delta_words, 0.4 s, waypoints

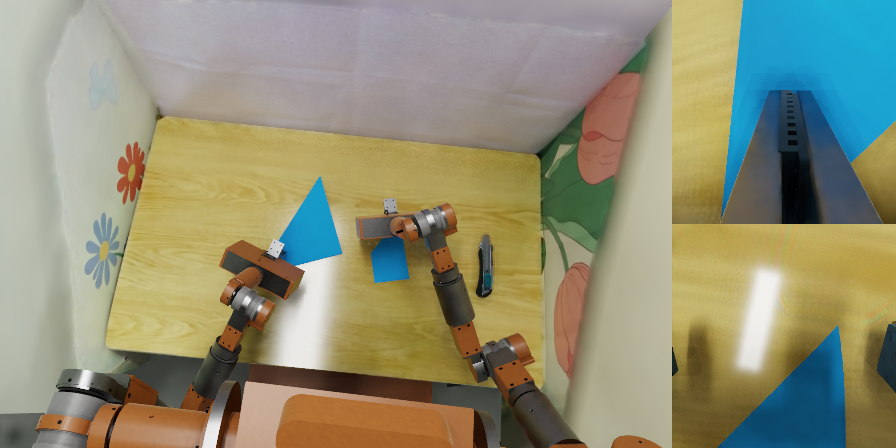R 138 1212 400, -4 93 36, 99 0 10, 87. L -110 1229 320, 23 86 46, 89 0 -45, 0. Camera 1247, 2 95 31, 100 -2 0

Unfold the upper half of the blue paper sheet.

R left 21 down 1 near 3 tipnear 2 cw 2 tipleft 2 open 1 L left 1 down 2 near 1 tipnear 1 tipleft 1
